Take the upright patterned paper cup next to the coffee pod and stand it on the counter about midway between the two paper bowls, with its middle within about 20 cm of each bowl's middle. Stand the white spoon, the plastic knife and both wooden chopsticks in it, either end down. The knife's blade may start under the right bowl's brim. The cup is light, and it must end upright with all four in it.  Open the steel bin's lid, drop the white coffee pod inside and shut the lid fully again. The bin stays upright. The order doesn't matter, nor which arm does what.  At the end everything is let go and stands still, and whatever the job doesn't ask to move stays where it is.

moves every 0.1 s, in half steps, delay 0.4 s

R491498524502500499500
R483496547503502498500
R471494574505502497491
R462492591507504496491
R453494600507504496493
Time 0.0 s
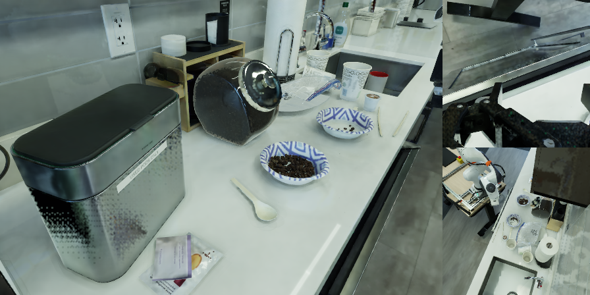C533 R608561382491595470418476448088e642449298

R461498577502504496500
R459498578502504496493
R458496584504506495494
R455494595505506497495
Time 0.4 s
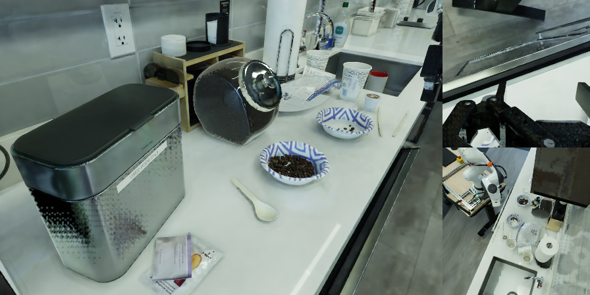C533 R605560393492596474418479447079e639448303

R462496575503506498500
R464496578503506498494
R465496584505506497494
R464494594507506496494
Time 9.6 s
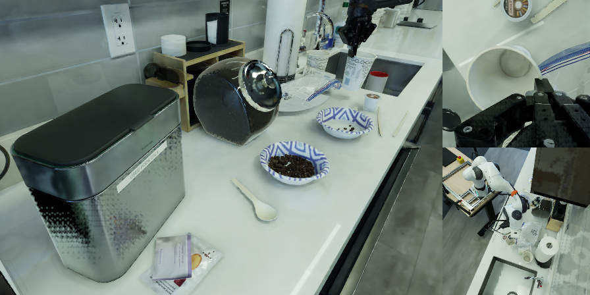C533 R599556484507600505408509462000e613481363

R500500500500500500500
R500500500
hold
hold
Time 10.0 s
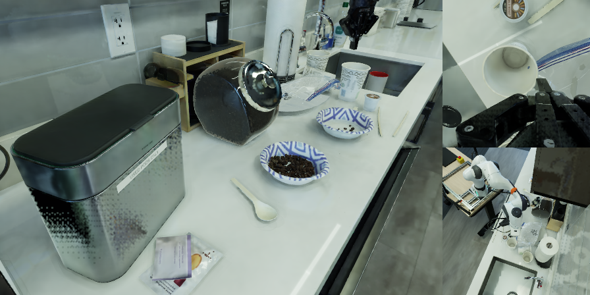C533 R598554483507600505408509462000e613479362

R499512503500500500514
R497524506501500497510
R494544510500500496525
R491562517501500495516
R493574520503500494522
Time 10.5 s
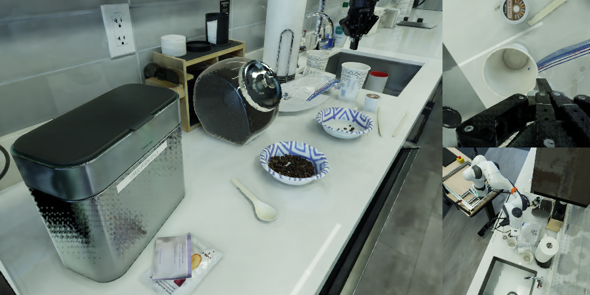C533 R598554483508600505408509462002e613480362

R497576523503500494513
R502572520504500495505
R505564518504502495500
R506550515
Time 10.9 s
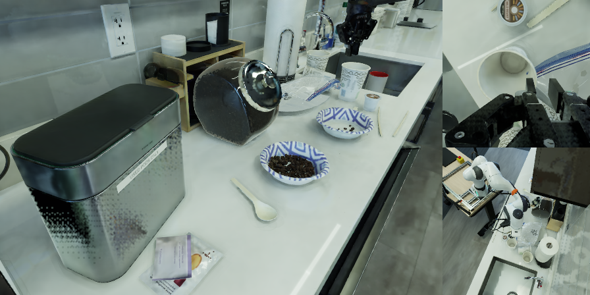C533 R597562483509600503408510461030e612482363

R507538512
R507528512
R507524512
R504516511
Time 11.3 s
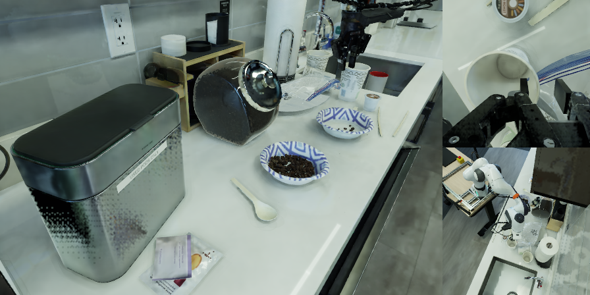C533 R597572485511599503409511460035e611486366

R504510511
R504504511504502500464
R503502510504502500464
R503502510504502500468
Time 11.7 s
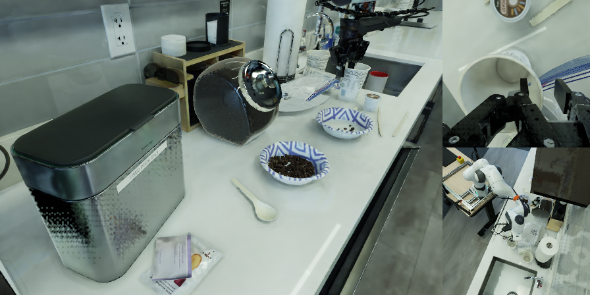C533 R598576485511599503409511460035e610487366

R504502507504502500477
R505502504502500499487
R503502501500500500495
hold
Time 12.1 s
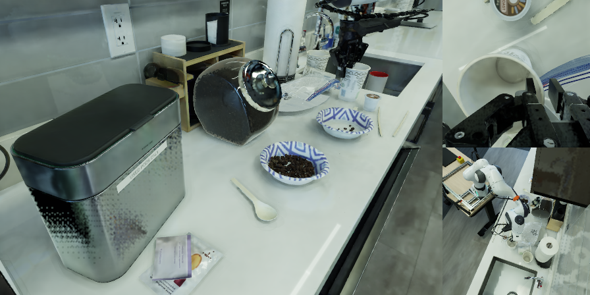C533 R598577486511599504409512461013e610487366

hold
hold
hold
hold
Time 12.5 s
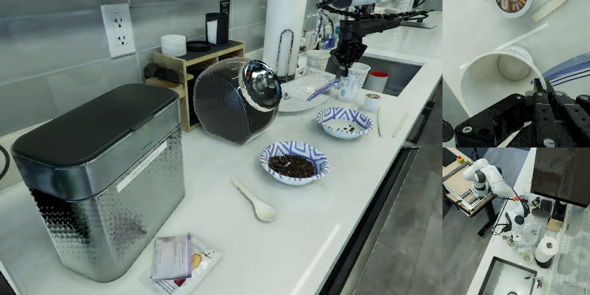C533 R598577486511599505409512461004e611487366

hold
R505494497
R506486494
R508466491
R513448486
R509418483
R504396479
R496380472
R488372470
R486404476
R487440482
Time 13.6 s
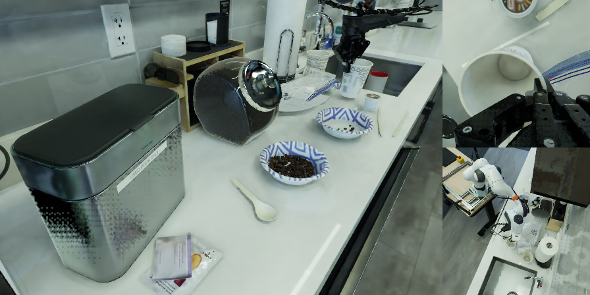C533 R600570486511599506408512462004e612485365

R492472486
R494488490
R495490491
R495490491
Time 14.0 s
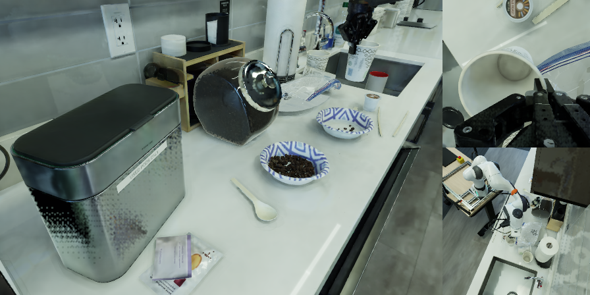C533 R599556484509599506408511462004e613480362

R494490494
R496490498
R498490501
R501494502
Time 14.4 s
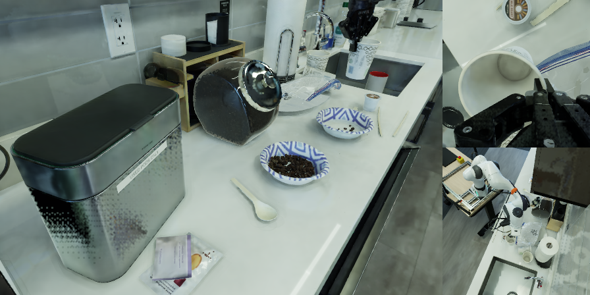C533 R599556483510599505408511462004e613479362

R504498502
hold
hold
hold
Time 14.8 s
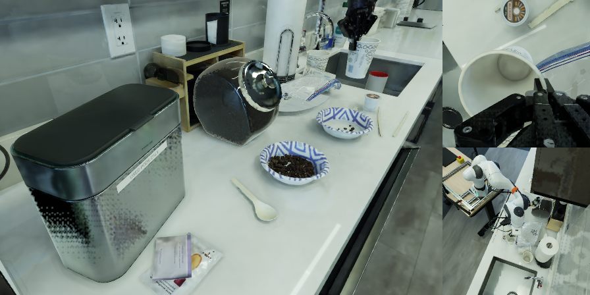C533 R598554483511599505409512461004e612479361

R498504501
hold
hold
hold
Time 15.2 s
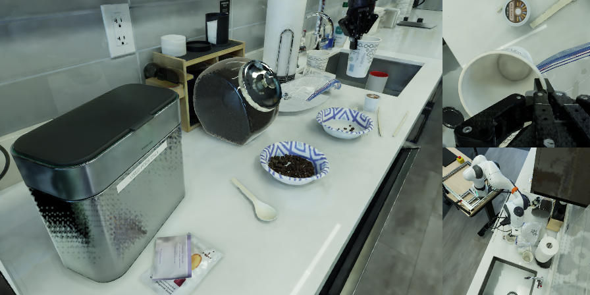C533 R598554483511599505409512461004e612479361

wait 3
R486496480
R474492458
R461488432
R455482413502498499496
R454478399
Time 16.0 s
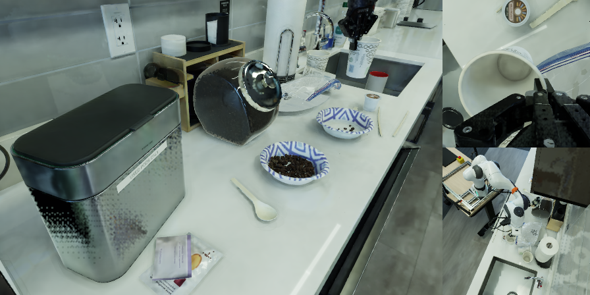C533 R598554483511599504409512461004e612479361

R470482416
R474484414
R476486410502500503496
R470488402
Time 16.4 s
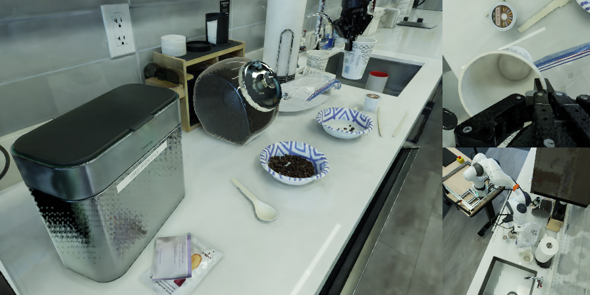C533 R591553475513599504409513460004e610475356

R474490418
R469490414502498503496
R467492410
R461492403
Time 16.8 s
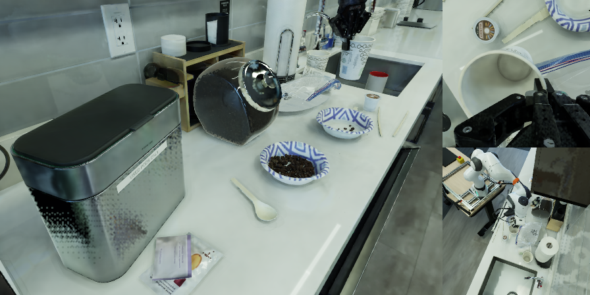C533 R585551465513599504410513459004e610468348

R470494418504498502496
R466494416505496504496
R463496411505496504496
R458496402
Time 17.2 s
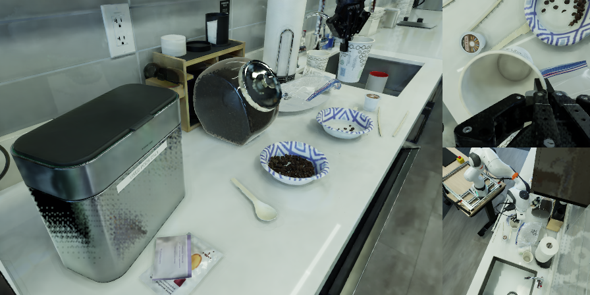C533 R580549455513599503410513459004e611463341

R467496418
R466498416
R466500411504498502496
R461502403
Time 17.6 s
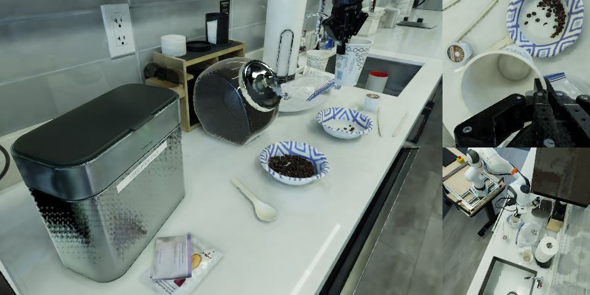C533 R574549445512599504410513457004e613459335

R469500421
R468500419505496504496
R466502416505496504496
R461506407505496504496
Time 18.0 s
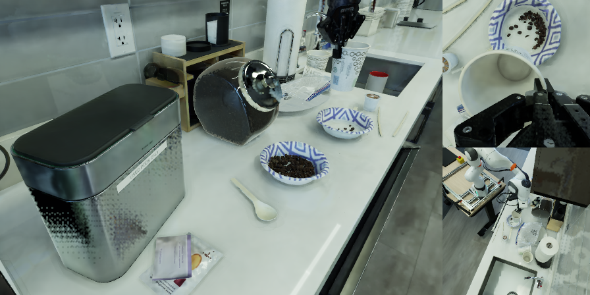C533 R568549435513599503411513457004e615456329

R470504423505498504496
R469506421505498504496
R469508417504498502496
R462510409505498501496
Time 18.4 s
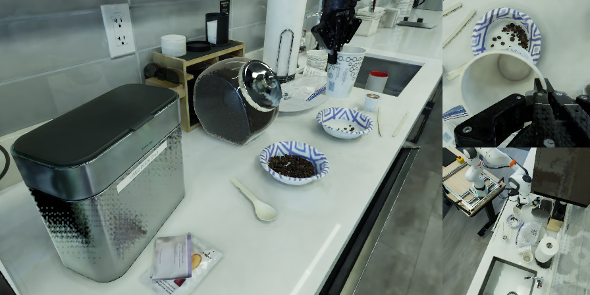C533 R562550425512599504411513456004e617453325

R472508426505498501496
R475524431506498503496
R477540435505498504496
R480548437505498504496
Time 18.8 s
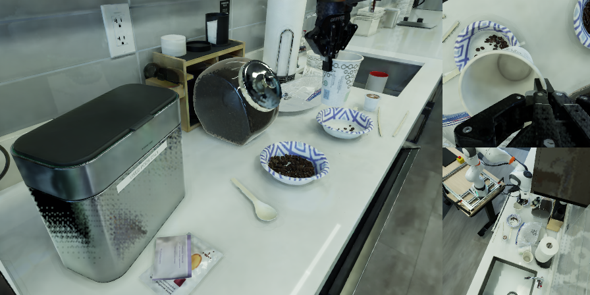C533 R557551415512599503412512455004e619452321

R486564451
R493570463
R498570476
R500554484
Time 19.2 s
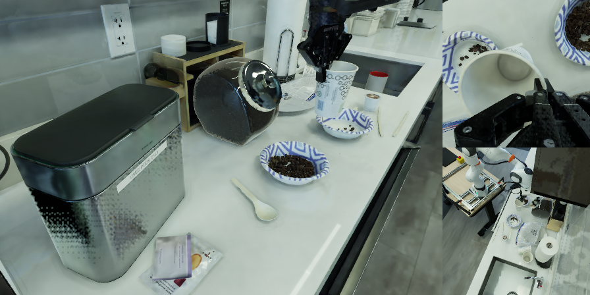C533 R552556407512599504412513454004e619451319

R499548489
R498540492
R498536492
R498532492
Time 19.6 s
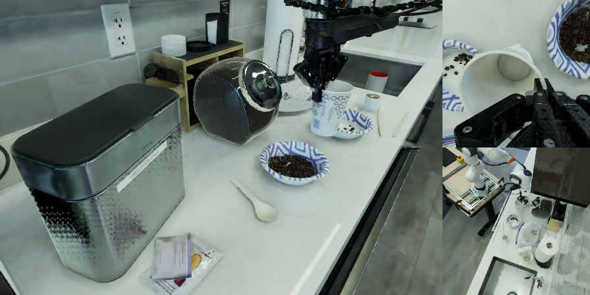C533 R551566403512599504412512454004e618452319

R499528494
R499522494
R501522493
R501520493
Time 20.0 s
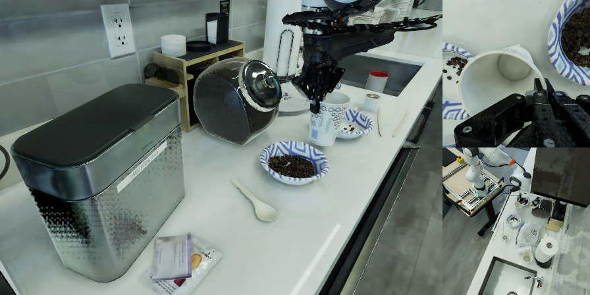C533 R551572403512599504412512454004e616453321

R501522493
R501518493
R501512493
R501508495
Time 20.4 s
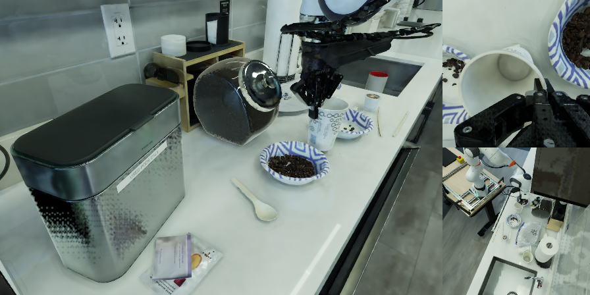C533 R551575403512599504412512454004e614453322

R501504495504500502530
R501502495504500502530
R502502492503500501528
R502498492501500502519
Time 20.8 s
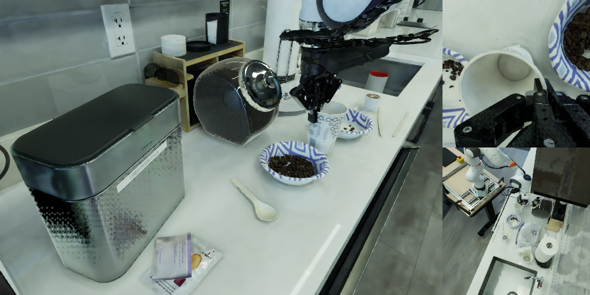C533 R551577403512599504412512454004e614453322

R501496493501500502510
R502494496
R503494498
R503494498
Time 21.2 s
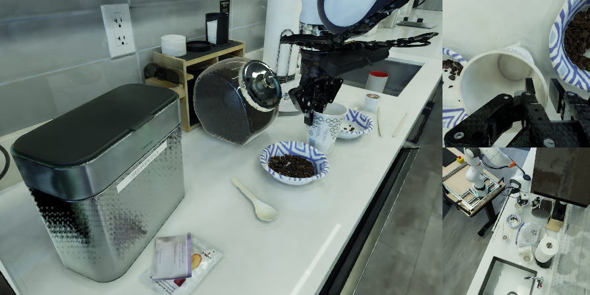C533 R551578402511599506412513454032e614453322

hold
hold
hold
hold
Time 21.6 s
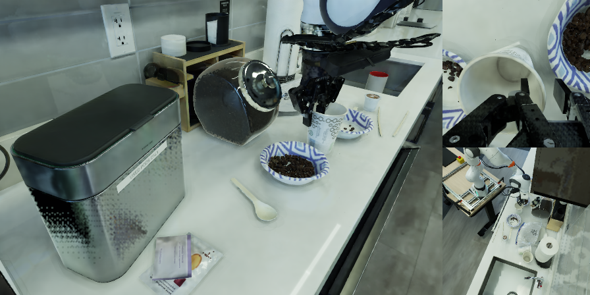C533 R551577402511599506412512454034e615453322

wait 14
R496474500
R493446499
R488404495
R487370489
R466394469496500500500
R448434449494500501500
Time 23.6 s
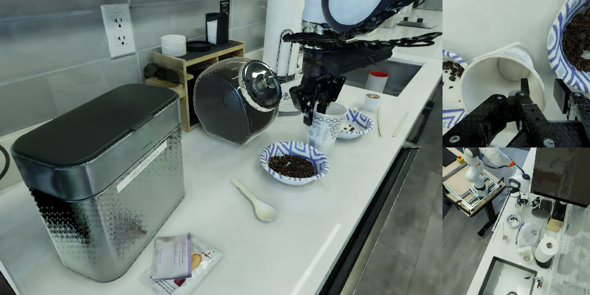C533 R551575402510599506412512454034e616452320

R433478435491500500500
R424512428488500502500
R421528430486502503500
R421534434486502503500
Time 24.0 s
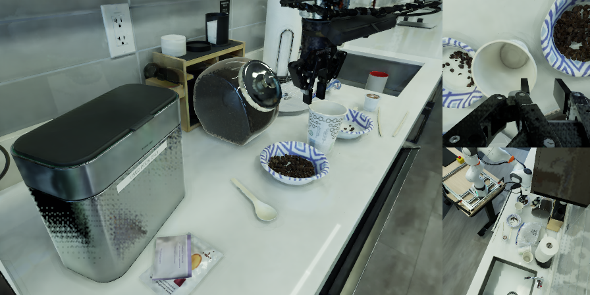C533 R547560401511599507412513453034e618451318

R436526452489504501500
R432526454489504501500
R428528451489504504500
R420532444487504505500
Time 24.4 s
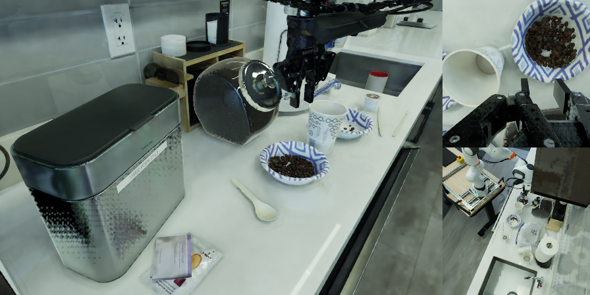C533 R537563391510599503413510452034e616452317

R432526454489504504500
R431534456490504503500
R429540455489504504500
R425546453489504504500
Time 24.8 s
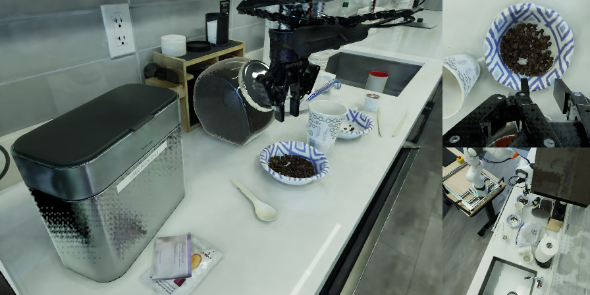C533 R529567384510600499413508452034e611453319

R433540460490504506500
R442542466491504505500
R450540473491504505500
R455536477493504504500
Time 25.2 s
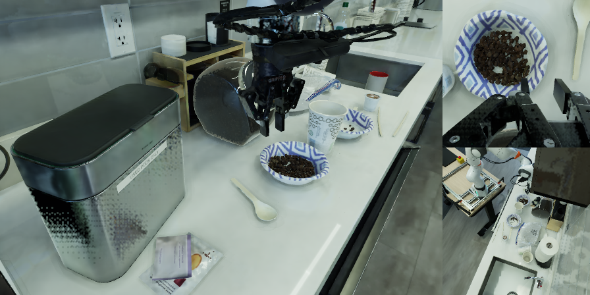C533 R521573377510599495413506452034e606456321

R459532480494504506500
R462528482494504506500
R468522484494504506500
R471518485496504505500
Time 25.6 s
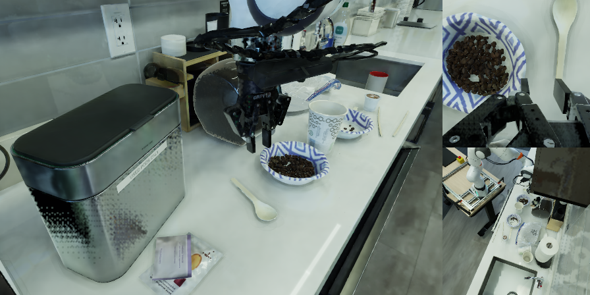C533 R515579373509599492413504452034e601458323

R471516486496504505500
R471514485496504505500
R471514485496504505500
R474512487496504505500
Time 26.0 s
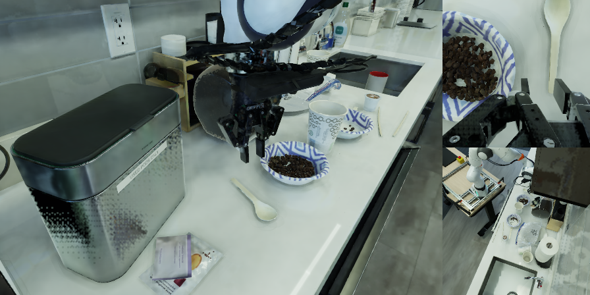C533 R513583371509599490412503452034e598460324

R477508488496504505500
R479504491496504505500
R480502493
R482500492
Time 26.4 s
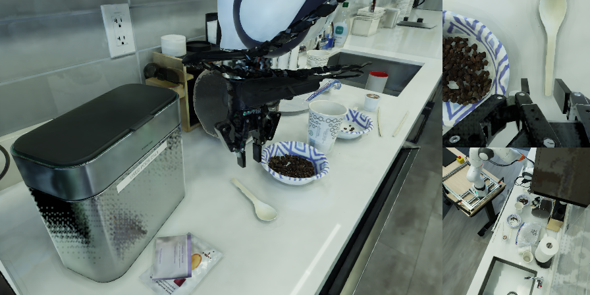C533 R511585370508599490412502452034e597461325

R482500492
R485500495
R492502498
R496502500
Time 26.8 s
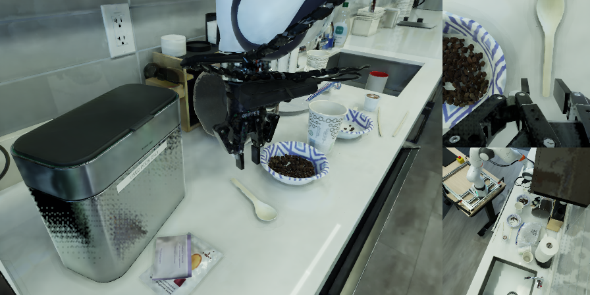C533 R510586370508599489412502452034e596461325

hold
hold
hold
hold
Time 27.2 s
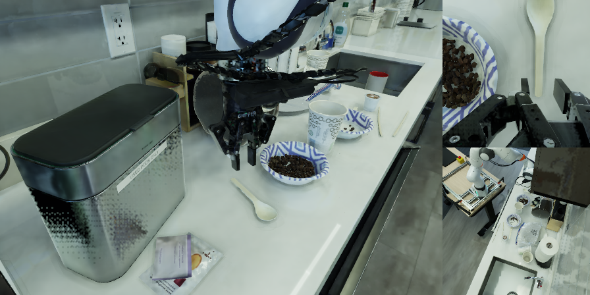C533 R508586369506599488412500453034e596462325

hold
hold
R499504498
R499510498
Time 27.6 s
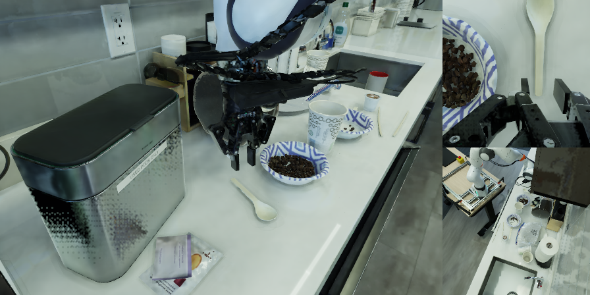C533 R508586369506599488411500454034e595462325

R498516497500498500500
R496520498
R495522496
R495520496
R495520496500496500500
R495518496
R496518498
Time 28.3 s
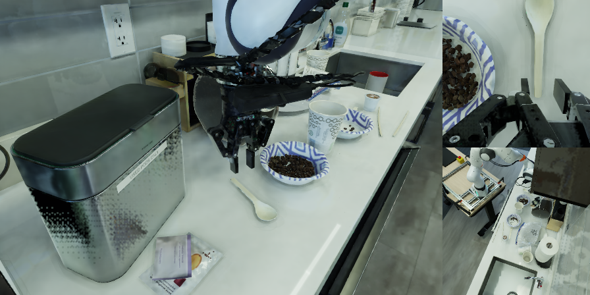C533 R508588368506599488412500453034e594462325

R496518498
R495520499
R495520499
R496520498
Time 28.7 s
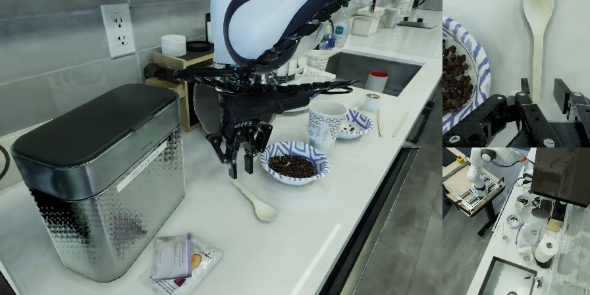C533 R507591368506599488412500453034e593464326

R497520499
R497518499
R498518501
R498520501
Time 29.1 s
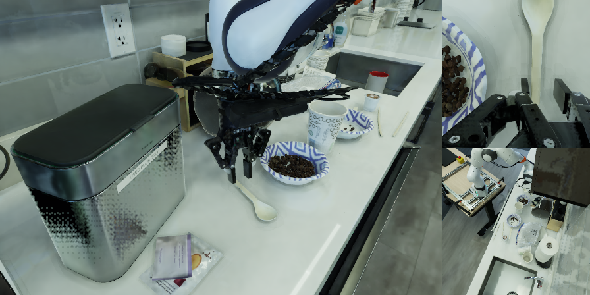C533 R507594367506599488412500453034e592465326

R498518501
R500518500
R500516500
R500516500
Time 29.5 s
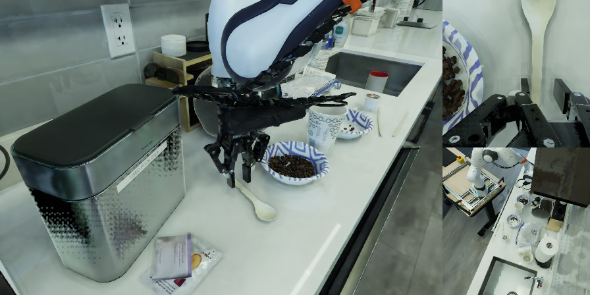C533 R507596367506599488412500453034e590466327

R500514500
R500516500
R500520500
R500524500
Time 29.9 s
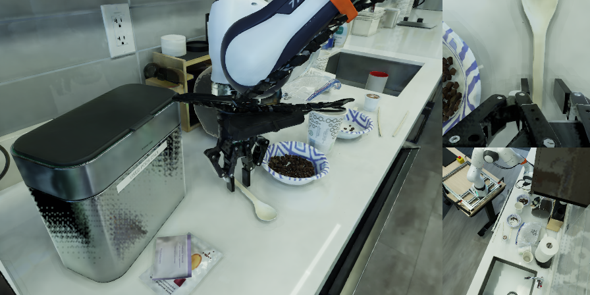C533 R506599367506599488412500453034e589466328

R500528500
R500500500500500500500
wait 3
R500502500500498500466
R500504500499496498466
R500500500499496498469
R502498499499496498479
R503480498499496498488
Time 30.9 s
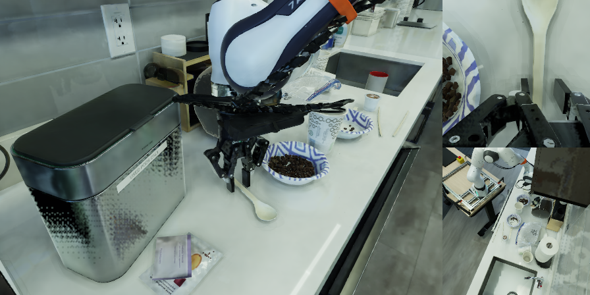C533 R506598367506599488412500453030e589467328

R503460498502496499490
R506418499505498501490
R512378498511498503490
R527354503520508507490
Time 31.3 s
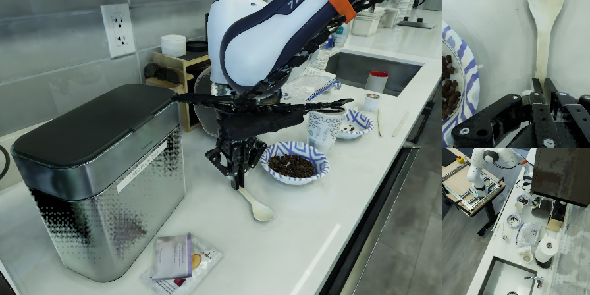C533 R506598368506599488412500453009e590466327

R544348509530516508490
R562360511535524510490
R569376509538528510490
R558420501528522509490
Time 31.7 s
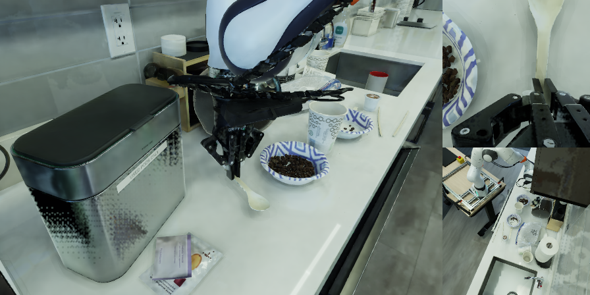C533 R502587369501600492412498453009e594462324

R547458494519512505490
R535488494510506501490
R526502497506504499490
R519504501506504499490
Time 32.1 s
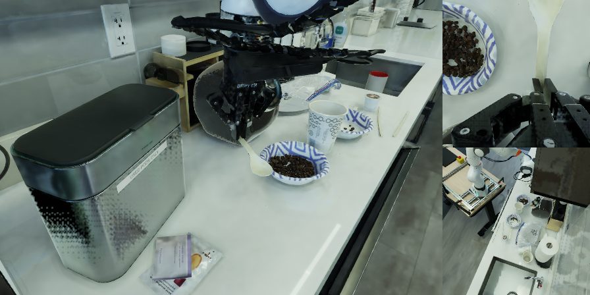C533 R507567373496600509407499463009e605455317

R516500500
R513498499
R510494497
R506492499
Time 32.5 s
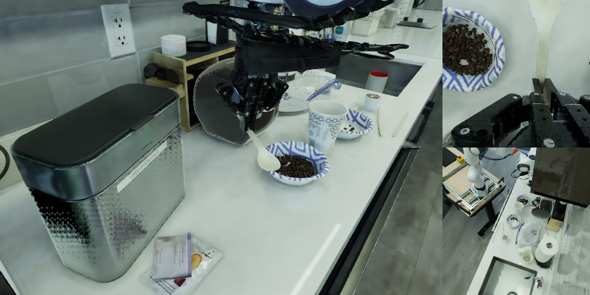C533 R509566372495599511406499465009e610453314

R504494500
hold
hold
hold
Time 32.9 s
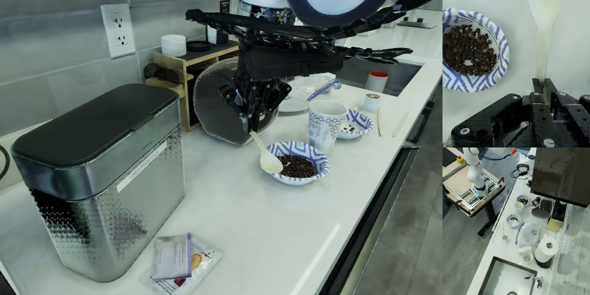C533 R511566372495599514406500466009e611452314

hold
hold
hold
hold
